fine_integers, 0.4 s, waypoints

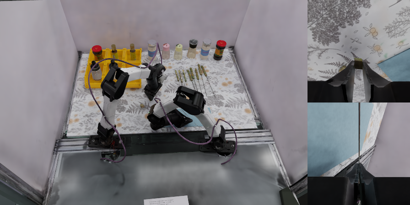R 138 -155 47, 53 -73 -43, 27 -34 90, 1. L 289 72 47, 19 -11 -98, -53 -85 -1, 13. Camera -593 17 1155, 61 3 -79, 4 -100 0
13785,-15494,4658,19337,6511,3854,92,28895,7174,4729,29540,-8463,3231,1305

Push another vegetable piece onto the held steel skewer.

13792,-15493,4662,19334,6513,3862,0,32055,1968,5301,21235,-20723,2503,1072
